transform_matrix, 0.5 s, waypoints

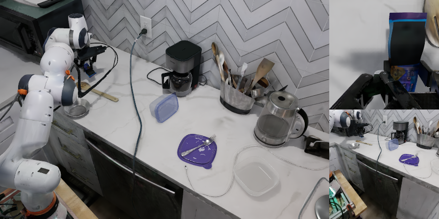R 600 526 63, 2 8 -100, -99 17 -1, 42. Camera -45 -733 1055, 51 50 -70, 70 -72 0
matrix: -0.164 -0.986 0.022 0.600 -0.983 0.165 0.075 0.526 -0.078 -0.010 -0.997 0.063; gripper: 0.042

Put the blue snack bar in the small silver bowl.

matrix: -0.160 -0.987 0.013 0.451 -0.984 0.160 0.083 0.392 -0.084 0.000 -0.996 0.071; gripper: 0.043
